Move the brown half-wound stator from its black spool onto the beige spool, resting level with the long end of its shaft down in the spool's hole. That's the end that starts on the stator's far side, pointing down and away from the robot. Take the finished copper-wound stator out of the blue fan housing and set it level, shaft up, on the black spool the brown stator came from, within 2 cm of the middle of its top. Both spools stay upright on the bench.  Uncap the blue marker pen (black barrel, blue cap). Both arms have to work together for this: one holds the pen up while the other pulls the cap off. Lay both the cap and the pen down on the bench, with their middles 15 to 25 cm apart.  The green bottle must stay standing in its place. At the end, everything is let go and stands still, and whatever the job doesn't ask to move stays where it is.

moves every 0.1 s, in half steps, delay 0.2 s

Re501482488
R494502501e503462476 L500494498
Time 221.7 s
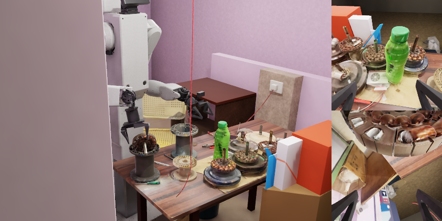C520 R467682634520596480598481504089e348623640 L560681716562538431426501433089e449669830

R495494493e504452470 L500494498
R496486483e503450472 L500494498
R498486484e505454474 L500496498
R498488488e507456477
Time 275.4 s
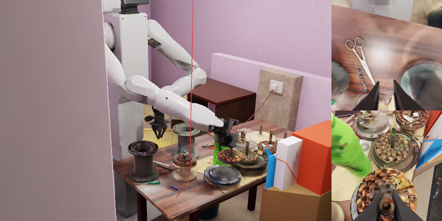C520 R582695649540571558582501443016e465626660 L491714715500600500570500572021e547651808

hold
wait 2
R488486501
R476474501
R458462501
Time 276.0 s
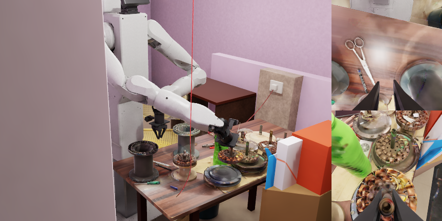C520 R582694650540571558582500443016e464627659 L491714715500600500570500572021e547651808

R449468490
R437462488498502502490
R445472485
R435470490
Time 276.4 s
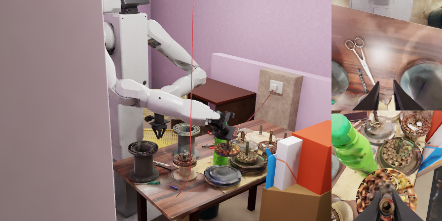C520 R577686652540571559583500444016e452629650 L491714715500600500570500572021e547651808

R446476495
R429470501
R440478497
R422484496
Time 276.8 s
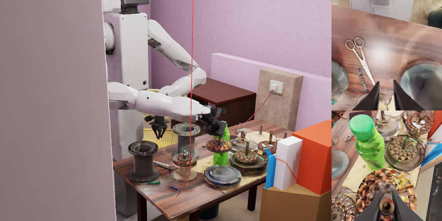C520 R566680652540572557582500443016e438630642 L491714715500600500570500572021e547651808

R437496488
R418496494498502502490
R436500492
R417498500
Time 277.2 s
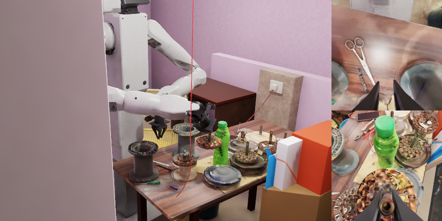C520 R553676652540571558582500443016e424631637 L491714715500600500570500572021e547651808

R440500495
R418502498
R438504492
R418504498
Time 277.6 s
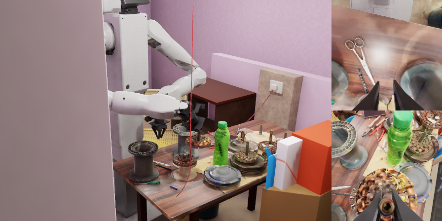C520 R540676653539572557583500444016e411632633 L491714715500600500570500572021e547651808

R437504490
R418502498498500500490
R438504492
R417502500
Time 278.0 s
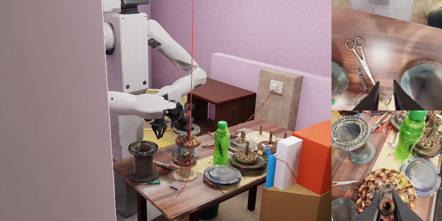C520 R529676654539572557582500443016e399631632 L491714715500600500570500572021e547651808

R438504492
R417502500498502502490
R435506492
R417504500
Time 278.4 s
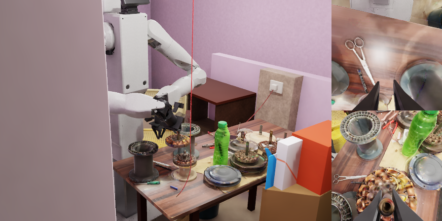C520 R514676654539572557583500444016e385629631 L491714715500600500570500572021e547651808

R436506494
R419504502
R434506494
R423504501
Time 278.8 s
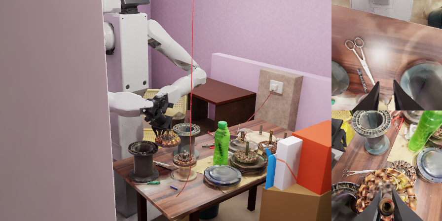C520 R503675655539573556582499443016e374626631 L491714715500600500570500572021e547651808

R408508495
R423506501
R438508496
R469508492
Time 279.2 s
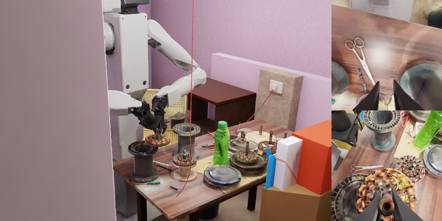C520 R488675656540573556582499443016e360621633 L491714715500600500570500572021e547651808

R492502499
hold
R496502501
R494504499
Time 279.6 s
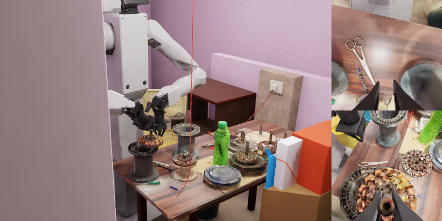C520 R483676655539573556582500443016e355618634 L491714715500600500570500572021e547651808

R494504499
R496504500
R496504500
hold
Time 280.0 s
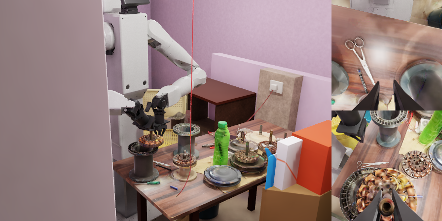C520 R483676655539573556582500443016e355618634 L491714715500600500570500572021e547651808

hold
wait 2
R484502512
R469504524
R446508542
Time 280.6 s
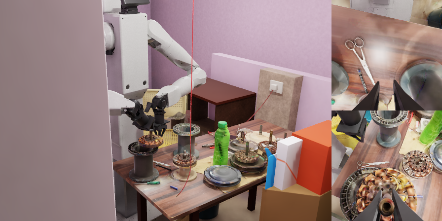C520 R482676655539573556582500443016e355618634 L491714715500600500570500572021e547651808

R431516550501498504490
R449528538
R471538523
R494538503
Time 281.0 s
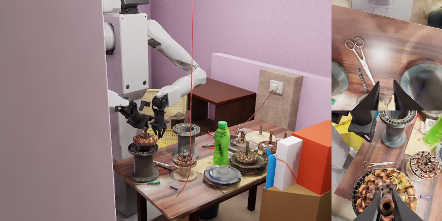C520 R473677662539573556583499444016e347614636 L491714715500600500570500572021e547651808

R502528500
R498522502
R493522505
R493516505
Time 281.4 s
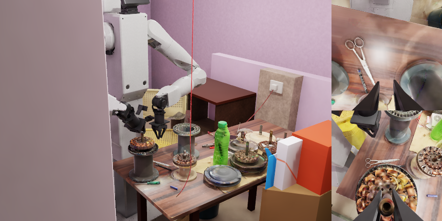C520 R471682663539574555582499443016e345614637 L491714715500600500570500572021e547651808

R493514505
R493514505
R493514505
R493512505
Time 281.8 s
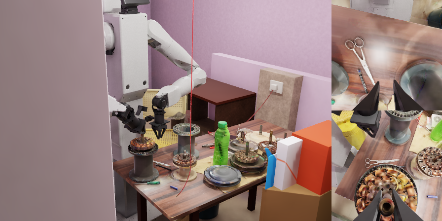C520 R471683663539573556582499443016e345615637 L491714715500600500570500572021e547651808

R493512505
R496512503
R496510501
R498506500
R498506500
R498504500
R498504498
hold
R500502500498500500530
R498502500498500500530
R498502500500500502525
R497504494500502504506
R497502496
R499500496
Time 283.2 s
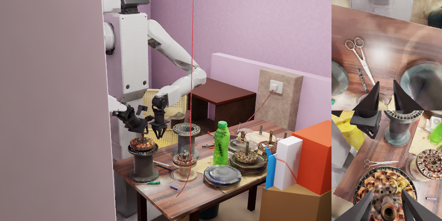C520 R472683664540573556583498444044e345615637 L491714715500600500570500572021e547651808

R499500496
hold
hold
R492486487
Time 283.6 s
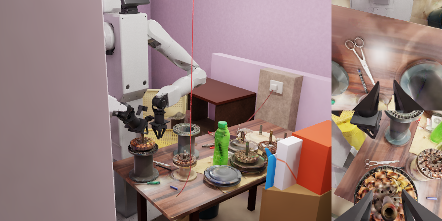C520 R472683664539573556583498444044e345615637 L491714715500600500570500572021e547651808

R483470476
R471448458
R465430441
R472440450
R480460465
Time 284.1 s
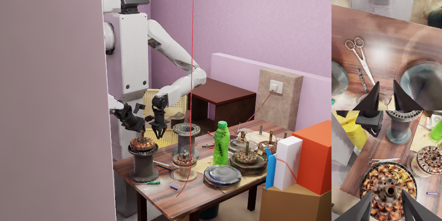C520 R467677659538573557583500444044e342610637 L491714715500600500570500572021e547651808

R490482487
R498494502
R500498504
hold
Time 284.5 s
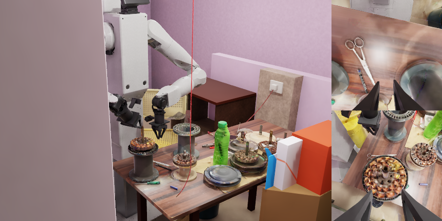C520 R464670652539574554582499443044e338604637 L491714715500600500570500572021e547651808

hold
hold
hold
hold
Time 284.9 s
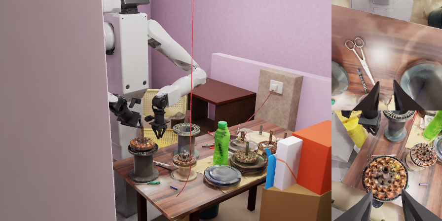C520 R464669652539574555582499443044e338604637 L491714715500600500570500572021e547651808

hold
hold
hold
hold
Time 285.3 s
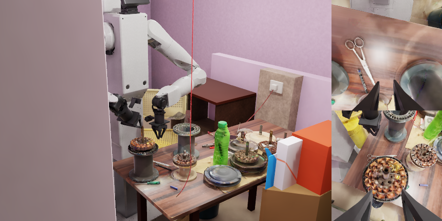C520 R464669652539574555582499443044e338604637 L491714715500600500570500572021e547651808

hold
hold
hold
hold
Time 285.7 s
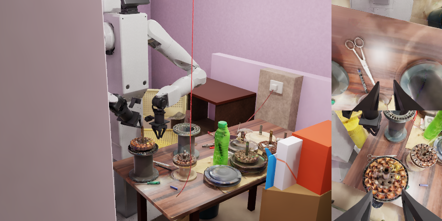C520 R464669652539574555582499443044e338604637 L491714715500600500570500572021e547651808

done
